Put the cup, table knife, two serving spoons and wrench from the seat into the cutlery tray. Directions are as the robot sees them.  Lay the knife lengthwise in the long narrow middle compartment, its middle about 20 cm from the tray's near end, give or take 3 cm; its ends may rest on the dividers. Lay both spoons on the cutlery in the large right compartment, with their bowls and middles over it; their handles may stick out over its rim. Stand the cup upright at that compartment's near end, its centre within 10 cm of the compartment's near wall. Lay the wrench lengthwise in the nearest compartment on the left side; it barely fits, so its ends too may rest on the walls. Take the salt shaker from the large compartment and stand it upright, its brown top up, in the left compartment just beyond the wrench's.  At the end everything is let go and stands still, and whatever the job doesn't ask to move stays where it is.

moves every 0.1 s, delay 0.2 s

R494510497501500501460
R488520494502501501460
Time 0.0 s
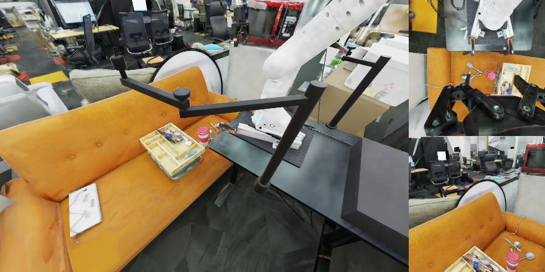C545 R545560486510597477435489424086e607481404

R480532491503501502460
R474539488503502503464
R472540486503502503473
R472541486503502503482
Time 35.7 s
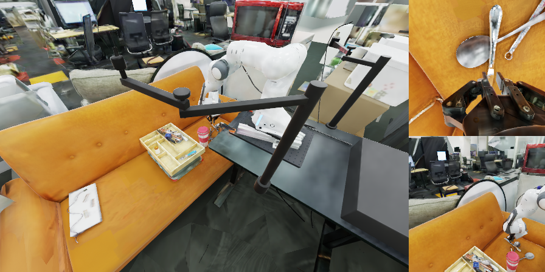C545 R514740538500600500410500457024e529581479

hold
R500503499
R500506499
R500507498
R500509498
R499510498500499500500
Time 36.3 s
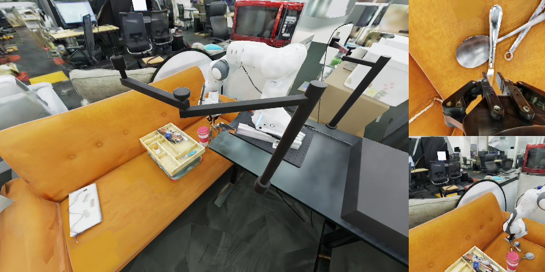C545 R514740538500600500410500457024e529581479

R499509498
R498510499
R499510500
R499509500e507510501
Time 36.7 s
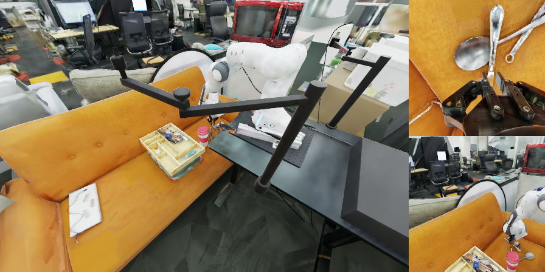C545 R514743537500600500410500456024e530583479

R499510500e507510501
R499510501
R500509502
R500507502
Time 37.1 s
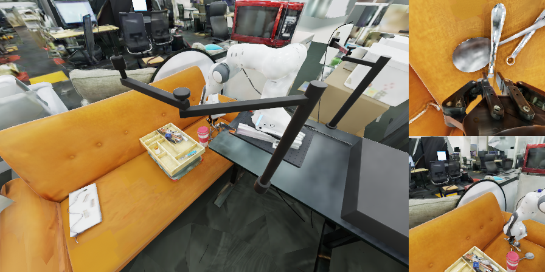C545 R514745537500600500411500454024e531586478

R499505501
R499503501
R499502501
hold
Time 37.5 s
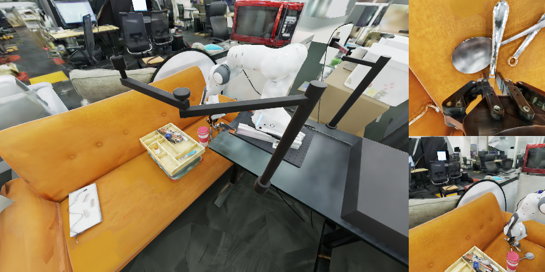C545 R514747537500600500411500454024e532587478

hold
hold
hold
hold
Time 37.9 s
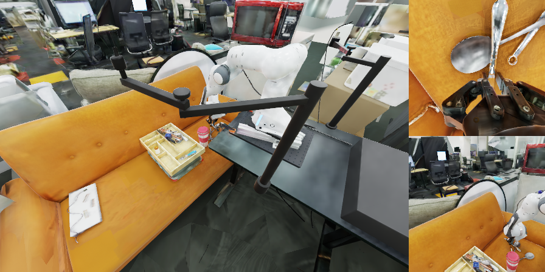C545 R514747537500600500411500455024e532588478

hold
hold
R501501499499499500476
R501501499499499500476
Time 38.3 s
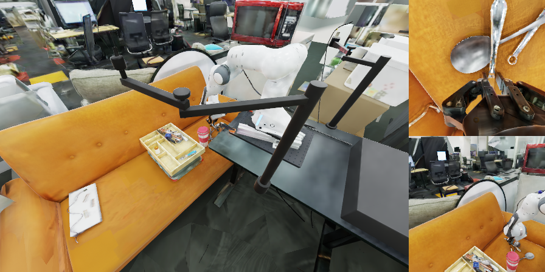C545 R514747537500600501410500456024e532588478

R500501499499500500480
R500498498499499500484
R500498498499499500484
R500498497499499500484
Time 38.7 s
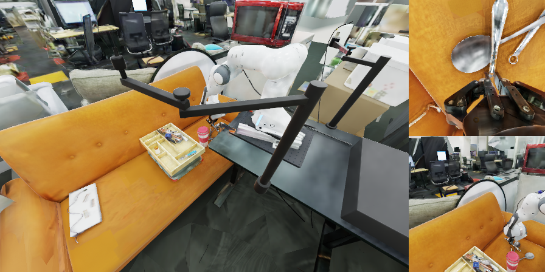C545 R514747538500600501410500456016e532587479

R500498497
R500498497
R500498497
R500498497
R500486497
R500474497
R494455490
R487437483499498500490
R477428470498497499490
R472424457498496499490
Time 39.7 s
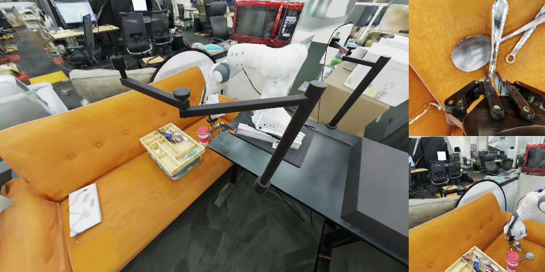C545 R513743537500600500410500456016e530583479

R481440461499497498490
R482442456499497498490
R484442455499497497490
R480438452499498497490
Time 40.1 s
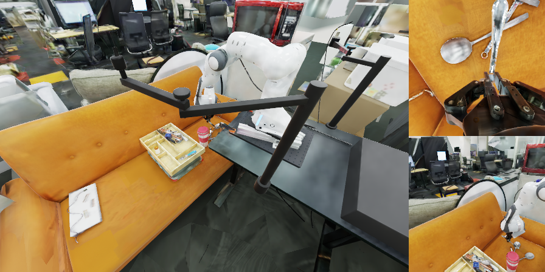C545 R502727529499600498412498453016e523565477

R475433450500498498490
R472429448500499498490e480427461
R484444461
R486444462500500498490
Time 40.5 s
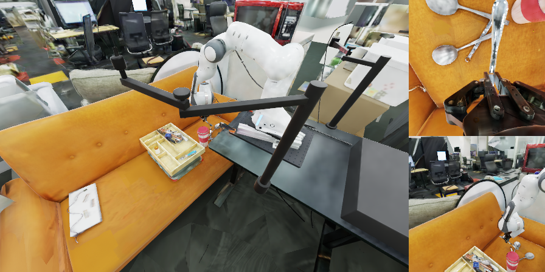C545 R493715518500600497414498449016e517553471

R486443461499499497490
R482439458499499497490
R477434453499498497490
R474431449499498497490
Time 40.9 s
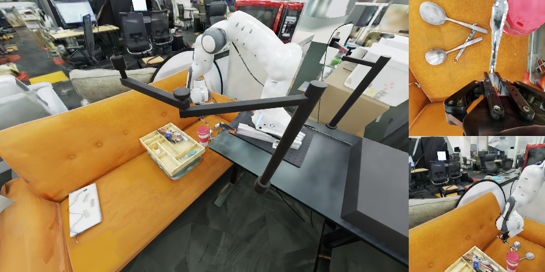C545 R483701506500600496416498446016e513539461

R473433447498498497490
R474437446498498497490
R477448450498499497490
R481458455499499497490
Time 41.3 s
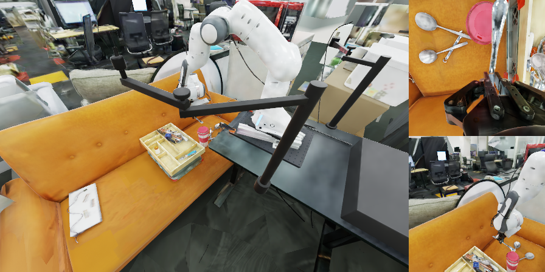C545 R472688493500600495418498443016e511528450

R483466460499499497490
R492475472499500497490
R490481473499500497490
R487484471
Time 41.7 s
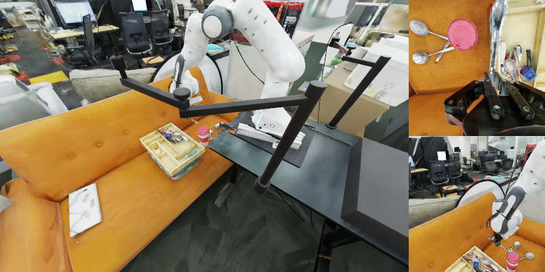C545 R462678480502600494420498440016e510521439

R481485466499500498490
R483486472
R480490471499500498490
R478495471499499498490
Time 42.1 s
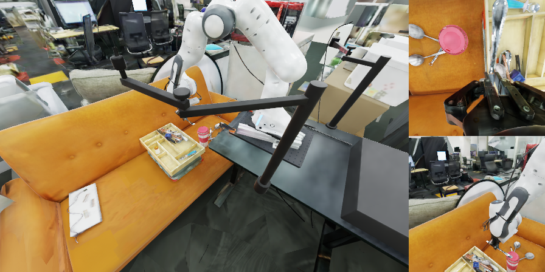C545 R457676471503600493421498439016e510520434

R474499469
R479501476
R478507474500500498490
R477513473
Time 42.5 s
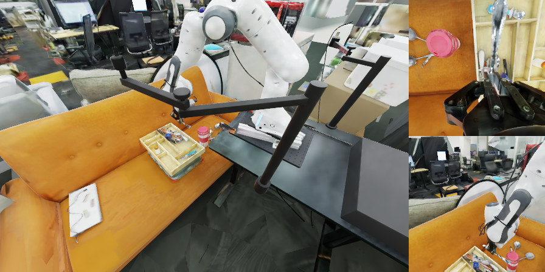C545 R449675461503600492422498437016e509521429

R473516470500499498490e490523488
R478514476e492519491
R477516474499500498490
R475518474499500498490
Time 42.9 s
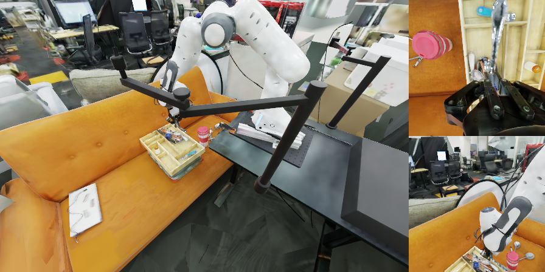C545 R443679453504600492424498435016e506525425

R471520470
R476516475
R477521475500500499490
R478526475500499499490
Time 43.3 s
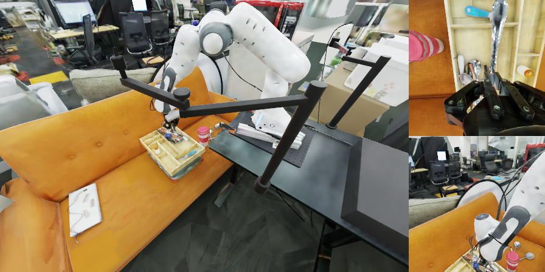C545 R437684447505599491424498435016e504531423

R477531474
R481525480
R485529484500500498490
R488530487
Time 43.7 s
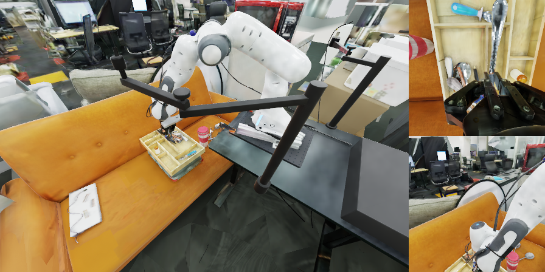C545 R432691440505599491426498433016e502539421

R489530489
R490528490
R491524491
R493519493
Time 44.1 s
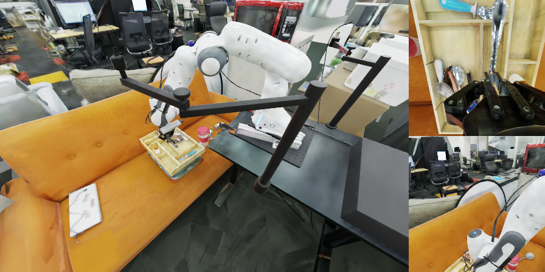C545 R430701436506599491426499433016e501549420

R494514494
R495511495
R496509495
R496508495
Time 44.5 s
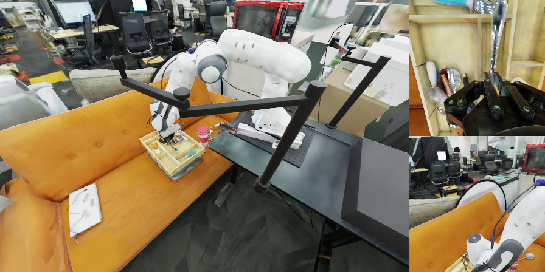C545 R429706435506599491426499433016e500555420

R497508495
R497508495
R498505495
R497502496
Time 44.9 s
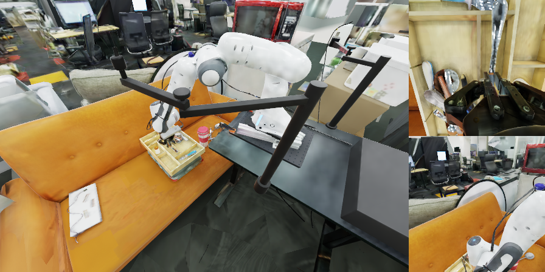C545 R429709435506599491426499433016e500558420

R497499496
R497498496
R498497496
R499497496
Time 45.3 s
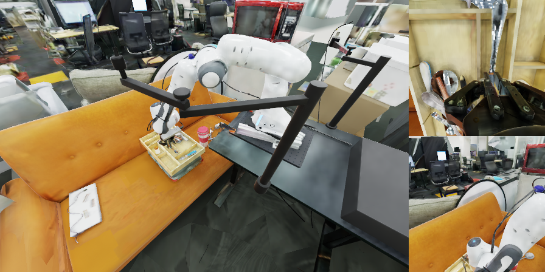C545 R428710435506599491426499433016e500560420

R499498497
R499498498
hold
hold
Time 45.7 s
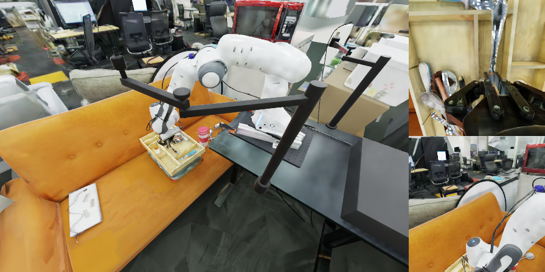C545 R428710434507599491425499433016e500560420

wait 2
R501503500500499501490
R501506500500498501490
R501508499
R501509499500497501490
R499509499500497502490
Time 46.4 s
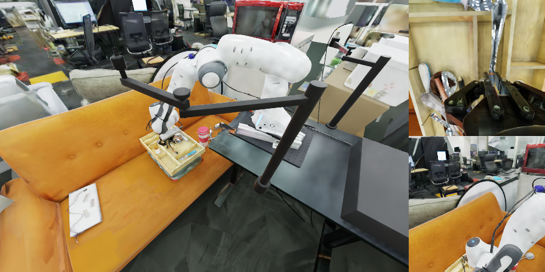C545 R428710434507599490425499433016e500560420

R498509499500497502490
R497509499500497502490
R500500500500500500490
R500500500
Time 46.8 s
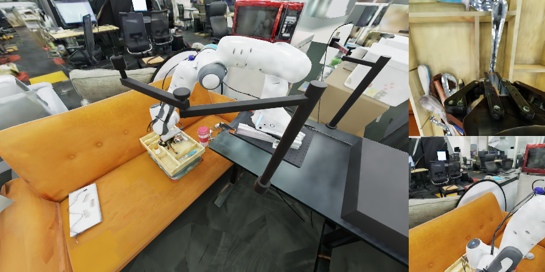C545 R429712434508599491426500433016e500562420

hold
hold
R500499500500500500514
R500499500500500500508
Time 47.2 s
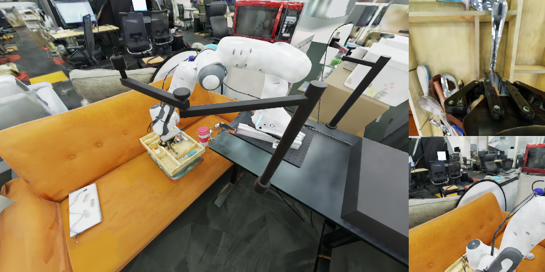C545 R429713433508599491426500433016e501562419

R500499500500500500508
hold
R502500502
R502500502
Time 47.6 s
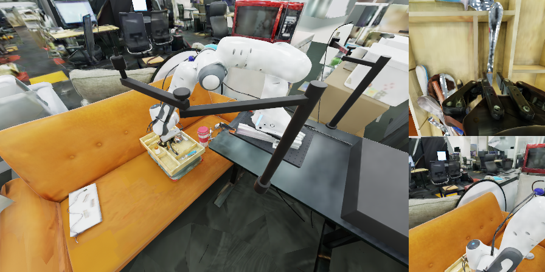C545 R429713433508599491426500433023e501562419

hold
hold
hold
hold
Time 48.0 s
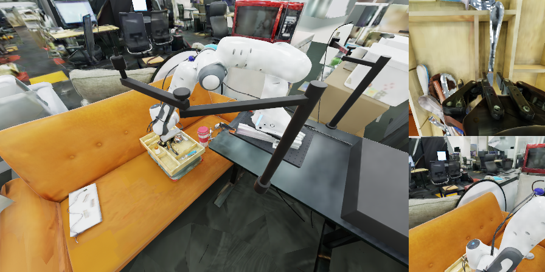C545 R429713434508599491426500433023e501562419

R501488500
R501476500
R506458509500503500500
R511442517500506500500
R521436531500512500500
R529436541500516501500
R535447542500518501500
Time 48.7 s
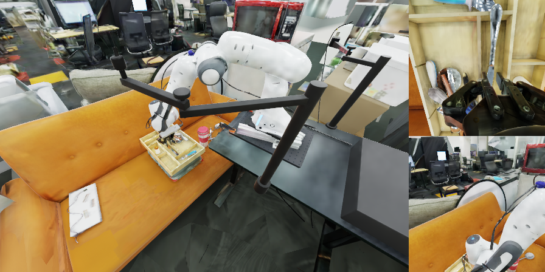C545 R429702439507599492423501436023e501553420

R536457540500517501500
R534466536501516502500
R524476523501512502500
R523481522501512503500
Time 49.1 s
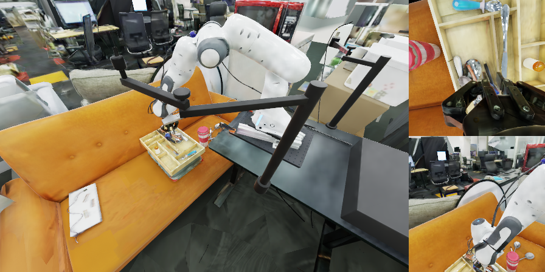C545 R436690451507599491414501448023e502539424

R523483524502513503500
R526484531502515503500
R520486525502512503500
R522489526502512503500
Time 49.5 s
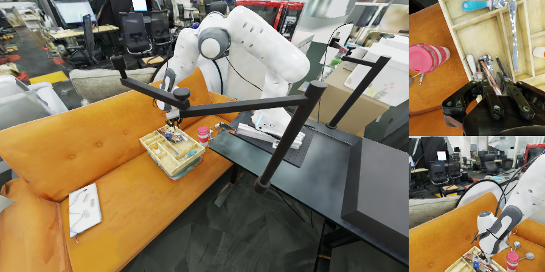C545 R445686460506599491408502461023e504532427

R524493527502513503500
R528496530502515503500
R522496524502512503500
R523500524502512503500
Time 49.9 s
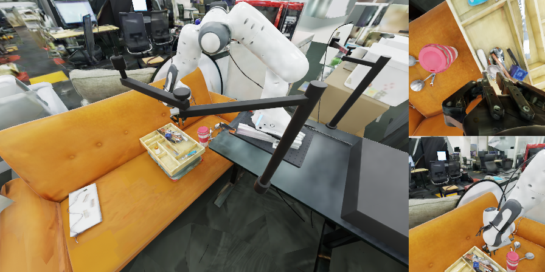C545 R452685468505600491404502471023e505529430

R523503524502512503500
R527507525502514503500
R520506519502510503500
R520511519502510503500
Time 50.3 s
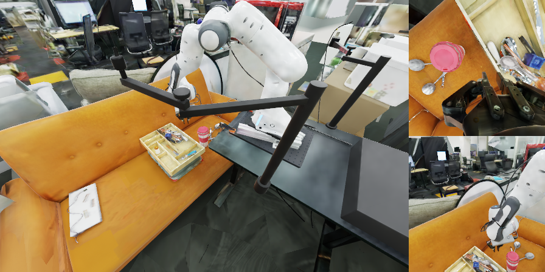C545 R460686476504600492401502484023e506529435

R521516519502510503500
R525522522503511503500e503512530
R519520518503508503500e503511526
R520523519502508503500
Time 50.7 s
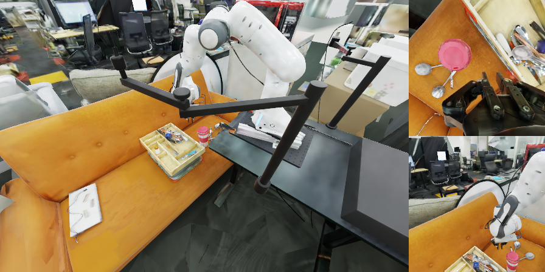C545 R469690483503600493400502498023e507530440

R521524520502509503500
R523527523503511503500
R517522519503507503500
R518524520503507502500
